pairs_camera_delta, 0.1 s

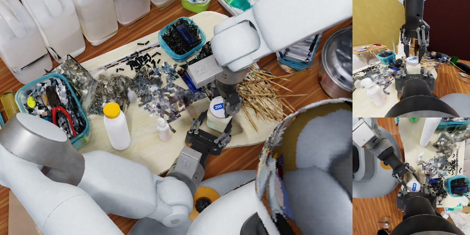R 110 -27 1222, 0 39 92, -44 -83 35, 56. L 109 -4 1269, 42 -62 66, 89 41 -17, 59. Camera 1230, 0 -38 -92

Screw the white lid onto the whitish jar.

R: position x=+2 y=+2 z=+3 rotation rx=+0.6 ry=+4.1 rz=+8.8 grip=-40 | L: position x=+2 y=+0 z=-1 rotation rx=+0.1 ry=+0.1 rz=+0.2 grip=-40
